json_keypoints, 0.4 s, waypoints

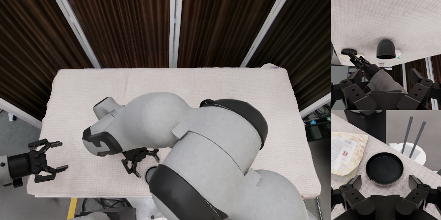R 232 59 33, -58 -47 -67, -64 77 0, 85. L 261 364 136, 37 -80 -47, 91 42 0, 85. Camera 110 -4 879, 41 0 -91, 0 -100 1
{"right": {"points": [301.0, 116.0, 113.7, 265.3, 19.0, 33.3, 198.6, 100.0, 33.6]}, "left": {"points": [217.1, 460.4, 192.5, 309.1, 386.2, 136.0, 213.8, 342.3, 136.1]}}

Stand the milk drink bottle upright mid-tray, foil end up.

{"right": {"points": [321.4, 129.0, 195.5, 308.7, 48.9, 92.7, 223.5, 107.5, 111.2]}, "left": {"points": [217.2, 460.5, 192.5, 309.1, 386.2, 136.0, 213.7, 342.3, 136.1]}}
